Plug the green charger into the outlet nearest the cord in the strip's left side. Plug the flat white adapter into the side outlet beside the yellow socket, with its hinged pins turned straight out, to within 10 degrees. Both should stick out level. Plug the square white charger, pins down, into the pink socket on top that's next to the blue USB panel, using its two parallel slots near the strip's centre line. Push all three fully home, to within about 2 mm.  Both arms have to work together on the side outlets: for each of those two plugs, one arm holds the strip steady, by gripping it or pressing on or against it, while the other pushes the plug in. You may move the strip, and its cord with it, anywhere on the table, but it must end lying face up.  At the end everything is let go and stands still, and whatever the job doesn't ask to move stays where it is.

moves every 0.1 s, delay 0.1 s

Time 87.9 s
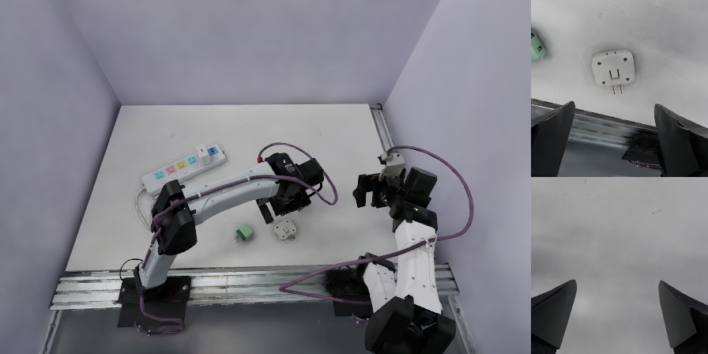C559 R578684348482559579598501522087 L513690328495597522589494545086

L503529490494489506500
L503522491495492505500
L502517492496495504500
L500515494497497504500
L499514495497498504500
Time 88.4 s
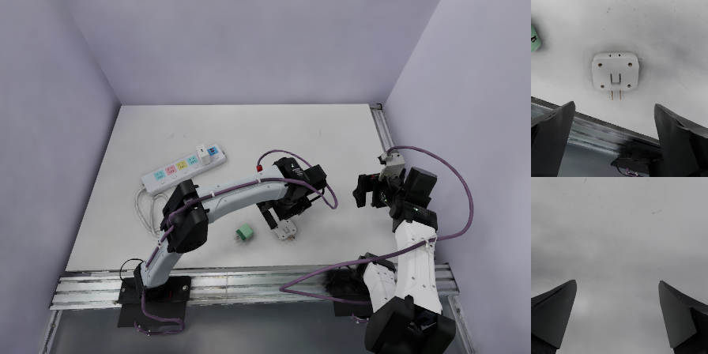C559 R578684348482559579598501522087 L514694327492598519585497552086

L499514495498498504500
L498514495498498504500
L498513496498498504500
L498513496498499504500
L498514496498499505500
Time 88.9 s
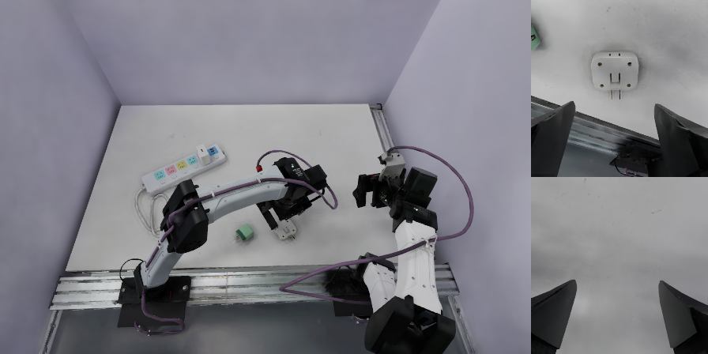C559 R578684348482559579598501521087 L514694327492598519585497552086

L498514496498499505500
L498513496498499504500
L498514496498499504500
L498514496498499505500
L498514496498499505500
L498514496498499505500
L498515496498499504500
L498515496498499505500
L498514496498499504500
L498512497498499504500
L498510497498499503500
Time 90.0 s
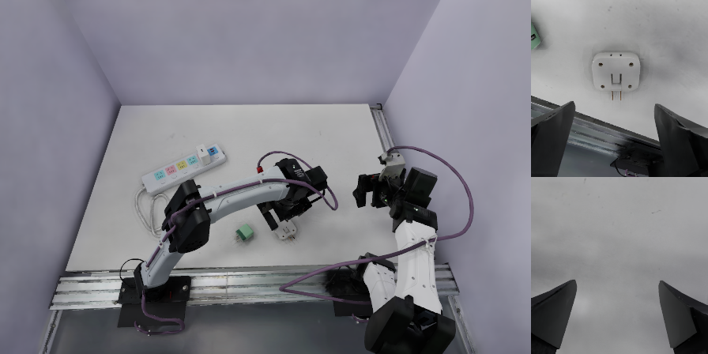C559 R578684348482559579598501521087 L514695326491598518585498552086

L498509497498499503500
L498509497498499503500
L498509497498499503500
L498509497498499503500
L499509498499499503500
L499508498
L499506498
L499502499
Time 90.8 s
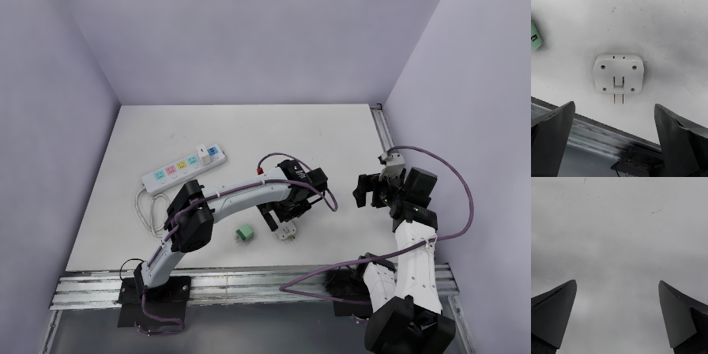C559 R578684348482559579598501521087 L514697326488598517585501553086

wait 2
L501514499
L503526499
L504535499
L505541499
L505536501
L505530502
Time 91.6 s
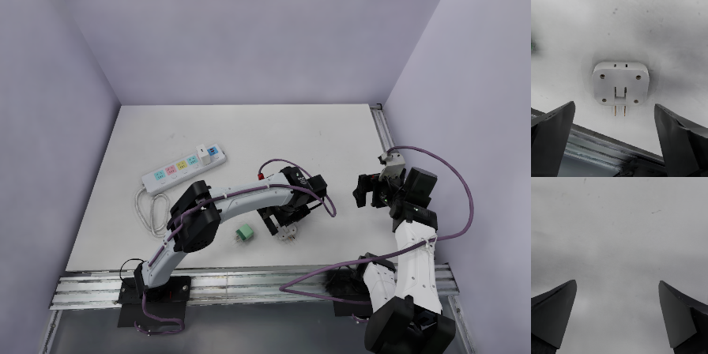C559 R578684348482559579598501521087 L514706325486598516585503553086

L504525502
L503524502
L502520501
L502515501
L501510501
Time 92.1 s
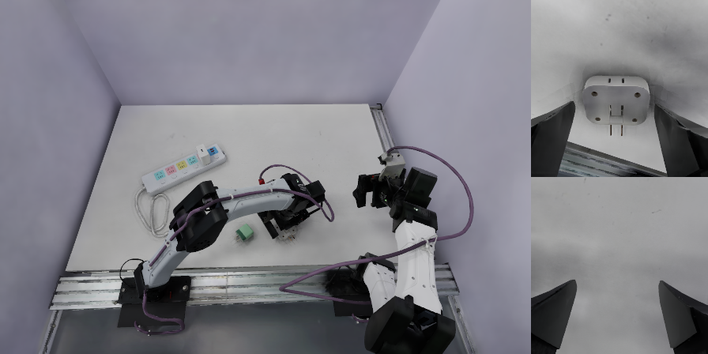C559 R578684348482559579598501521087 L515712325488598516585502553086

L500507500
L499507500
L499507500
L499507499
L498507499
L498507500
L498507499
L498507499
L498507499
L498507499
L498507499
L498507499
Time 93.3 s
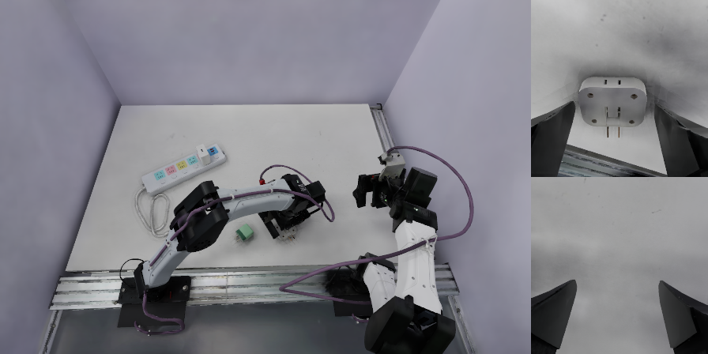C559 R578684348482559579598501521087 L515713325488598517585501553086

L499506500
L500504500
L500503501
L500502501
hold
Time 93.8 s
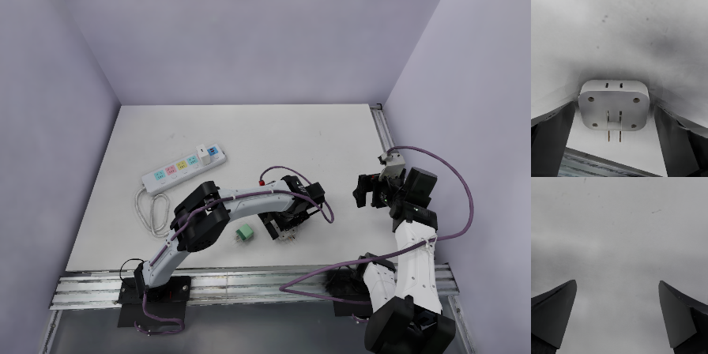C559 R578684348482559579598501521087 L515714325488598517585501553086

hold
hold
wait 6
L499500501500500500460
L499500501500500500460
L499500500500500500460
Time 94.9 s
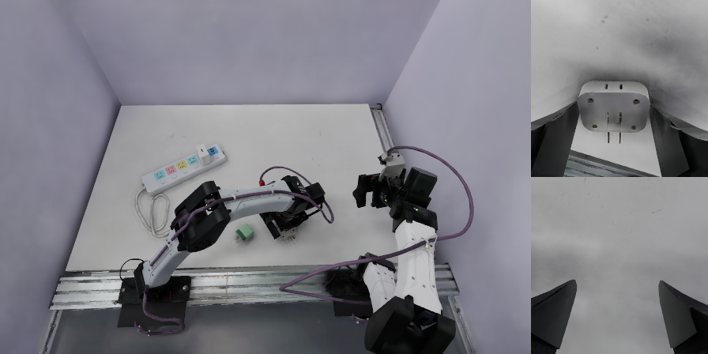C559 R578684348482559579598501521087 L515714325488598517585501553065

L499500500500500500460
L499500500500500500460
L499500500500500500460
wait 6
L491486512
L482472523502500501490
R489496520500498498500 L473459532
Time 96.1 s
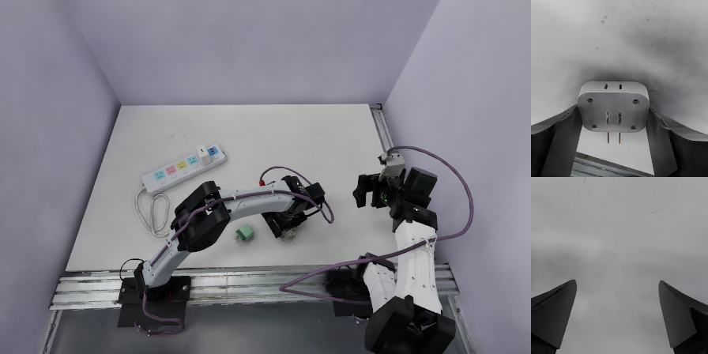C559 R578684348482559579598501521087 L515714325488598516585502553065

R479492540499495497500 L465446538503501501490
R466487557500494495500 L462434540505501500490
R462481568503496495500 L464425537506503498490
R460477568508500495500 L463424533507504498490
R456474565512501496500 L460428530506504499490
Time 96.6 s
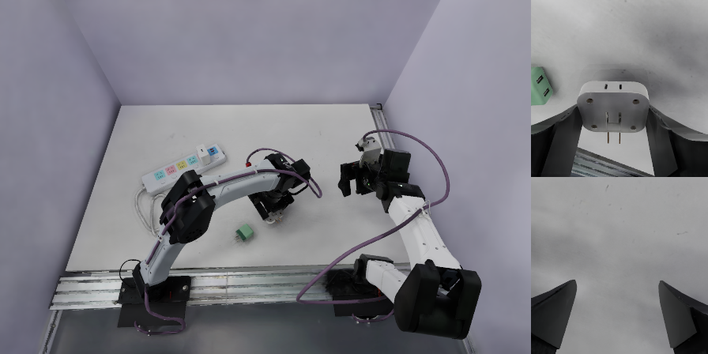C559 R564687362475567570594500534087 L502701339485597518583503556065

R450476560513502498500 L454437533506504500490
R446480556512502499500 L451443536505504501490
R440483550512502500500 L448452545506504500490
R437483546512502501500 L448458552507505500490
R433484540513502503500 L447466557508505499490
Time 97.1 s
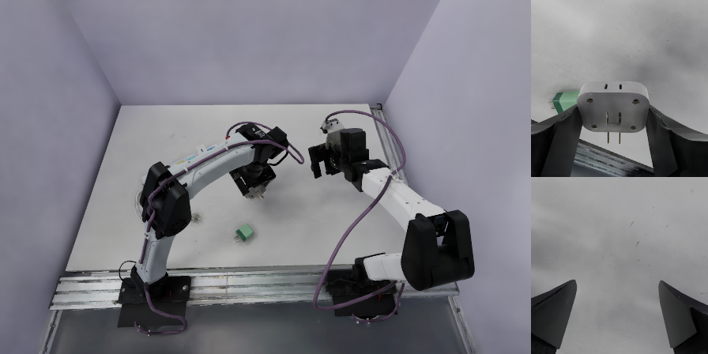C559 R542687377473565571592494540087 L485689353483596520583503556065

R431485535513502504500 L449471559509506499490
R429486529513502505500 L449474559510506499490
R427488525513502505500 L450477560511506499490
R426489519513503506500 L447479559511506500490
R425490515513503507500 L445482558511506501490
